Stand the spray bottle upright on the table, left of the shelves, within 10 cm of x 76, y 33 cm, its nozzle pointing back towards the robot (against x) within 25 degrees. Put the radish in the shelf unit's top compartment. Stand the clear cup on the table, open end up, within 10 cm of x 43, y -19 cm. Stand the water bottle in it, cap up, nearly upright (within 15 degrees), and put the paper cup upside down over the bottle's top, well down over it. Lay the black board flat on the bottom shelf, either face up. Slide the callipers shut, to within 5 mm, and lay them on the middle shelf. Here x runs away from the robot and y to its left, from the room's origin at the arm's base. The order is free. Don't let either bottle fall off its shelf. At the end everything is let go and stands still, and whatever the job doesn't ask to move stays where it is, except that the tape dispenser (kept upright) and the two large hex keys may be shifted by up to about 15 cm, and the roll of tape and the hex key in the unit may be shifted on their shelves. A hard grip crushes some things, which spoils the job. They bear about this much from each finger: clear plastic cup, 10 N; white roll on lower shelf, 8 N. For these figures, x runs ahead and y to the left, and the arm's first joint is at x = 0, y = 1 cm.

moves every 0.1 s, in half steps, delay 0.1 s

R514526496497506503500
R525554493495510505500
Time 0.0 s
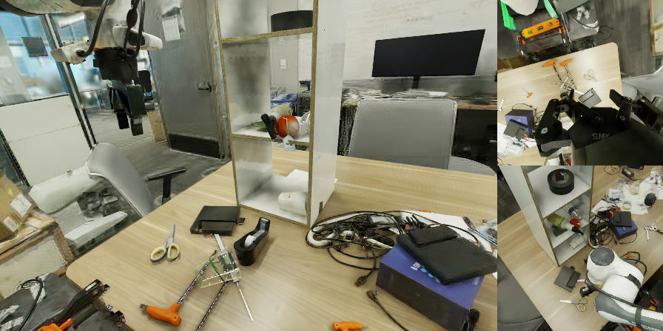C525 R430538383494600493431500573080e410433276

R525552493495510505500
R533568493495514505500
R537574492496516507500
R541582491496518507500
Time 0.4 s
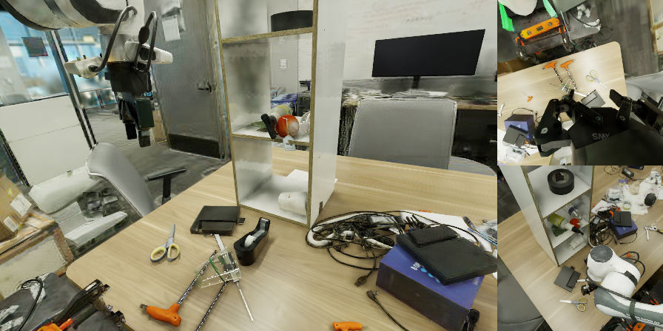C525 R434546382491599491434501575080e413433280

R545588490494520508500
R545590490496520507500
R543590490495520505500
R543590490497520505500
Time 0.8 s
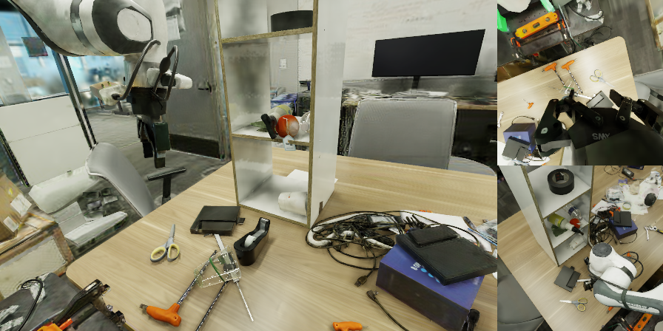C525 R441558380487599489440501580080e418434287

R542588488497520505500
R544588486497520505500
R545586484497520505500
R545588484497520503500
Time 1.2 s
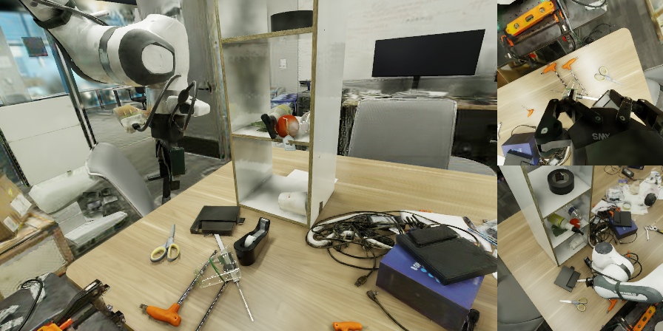C525 R447572378484598488446502584080e424437295

R545586484499520502500
R543588484499520502500
R543588482499522502500
R542588480499522502500
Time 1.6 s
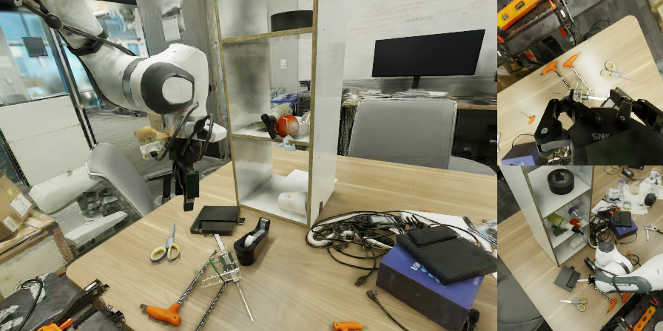C525 R454584376482598488453502588080e431440302

R542588480499524504500
R540588481501526504500
R538584486501524504500
R528562490501518502500
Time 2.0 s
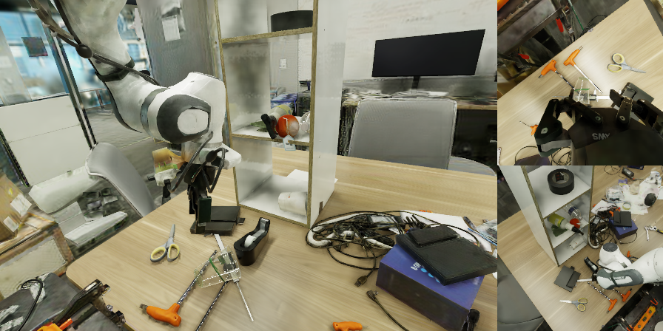C525 R460597372479597490463502593080e438445308

R522554496502516501500
R517546502502516501500
R513540503502516501500
R513536501502516501500
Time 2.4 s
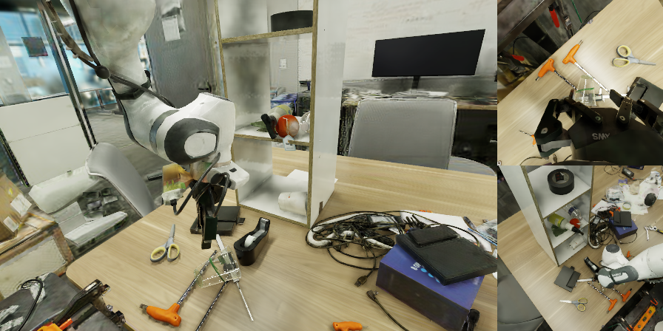C525 R463606370478597491470502595080e443449312

R513532501502514501500
R511526501502512501500
R511522503502510501500
R509520504502510501500
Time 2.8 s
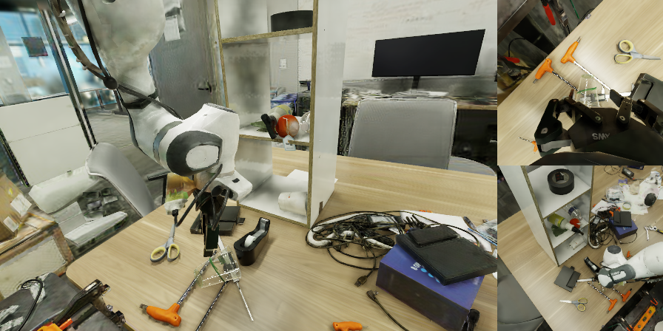C525 R464611369477597493475501597080e446452314

R509520504502510501500
R507520502502510501500
R505514503502508499500
R505508505
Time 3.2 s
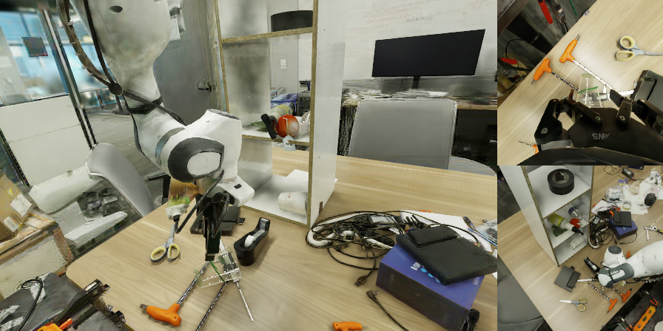C525 R465613369477597494478501598080e447454316

R504504505
R504500505
R502500506
R501500504
hold
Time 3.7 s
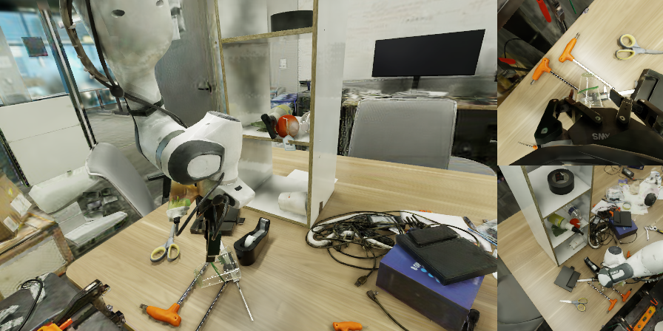C525 R466614369477597495479500598080e447454316

hold
hold
hold
R496524501
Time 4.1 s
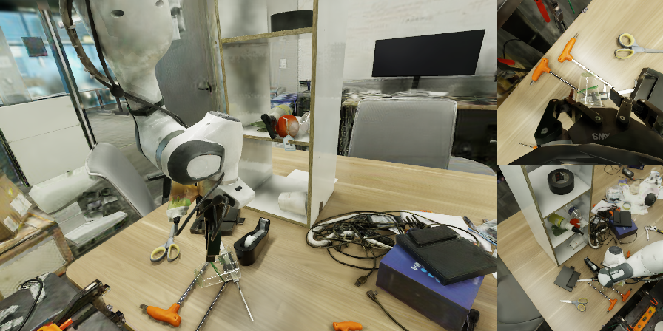C525 R466614370477597495480500598080e448455316

R493550504499502498500
R489572505501502496500
R487586506
R485586504
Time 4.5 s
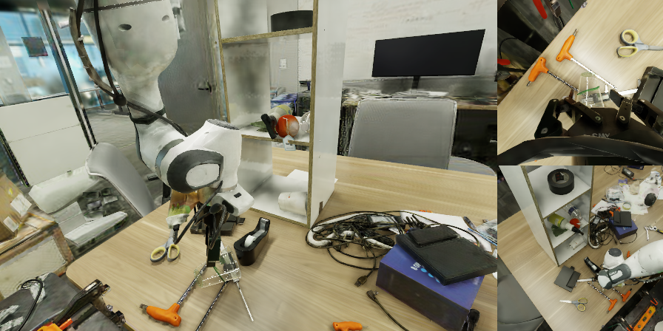C525 R465620369478598496482500598080e450458319

R485582504
R487562506
R489546507
R494526508499498498493
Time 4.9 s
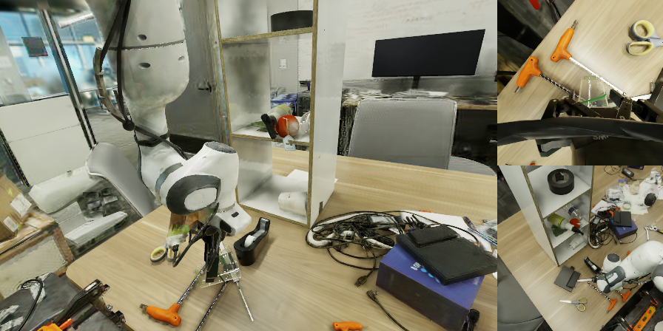C525 R463631369479598496482500598080e454466324

R496510507501498498493
R498502507499498498495
R497498505
R497498503
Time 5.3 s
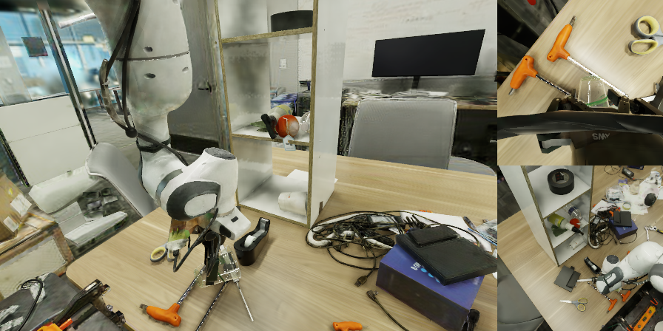C525 R463634370479598496482500598073e455468326

hold
hold
hold
R503498495
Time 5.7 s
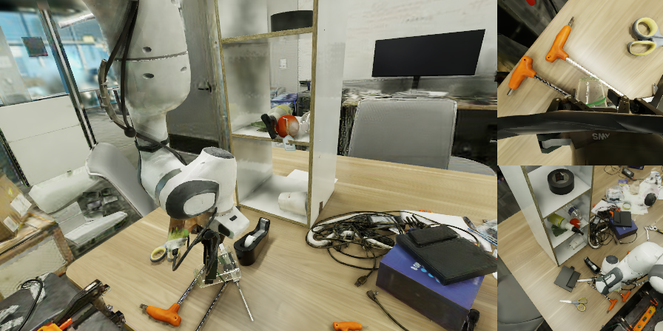C525 R462634370479598496482500598073e454468326

R503498495
R521498501
R535496505
R530498504
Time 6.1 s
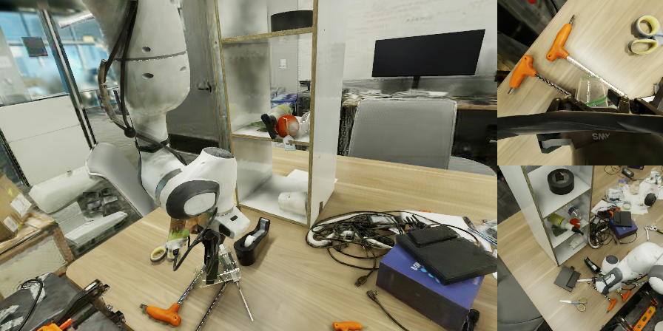C525 R464634370480598496482500598073e454468327

R519498501
R506500498
R497502497
R501514498
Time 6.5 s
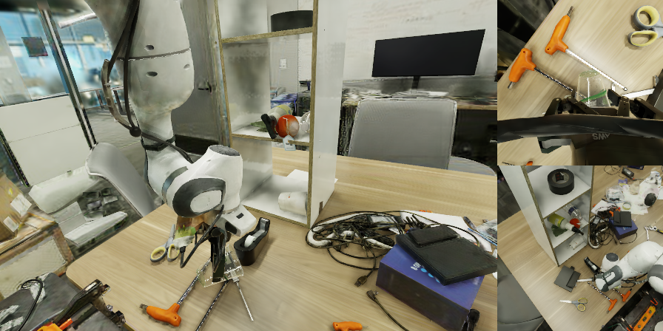C525 R467633371481598497483500599073e454469327

R508524498
R510524499
R510520497
R508514498
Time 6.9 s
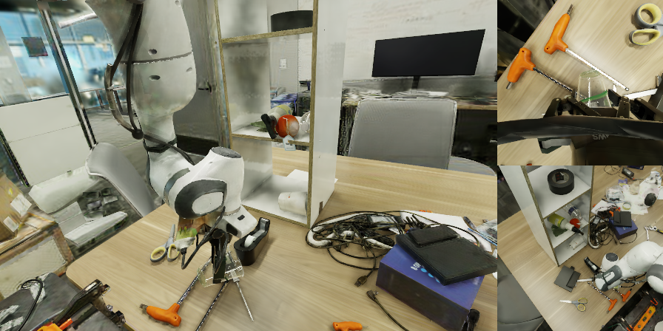C525 R467635371480598496484501599073e454470327

R506510498
R506510498
R506510500
R506486500
R504464501
